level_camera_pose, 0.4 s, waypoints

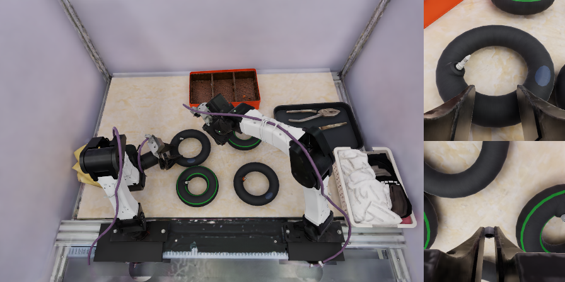R -7 873 485, -38 89 27, 59 1 81, 12. L -177 926 467, 84 11 53, 54 0 -84, 50. Camera 979, -3 88 48, 100 4 0
R498718371462589527559501581012 L456731367584511553554500416050

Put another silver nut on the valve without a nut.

R470720376449576541561499579000 L455737364583518553555488418050
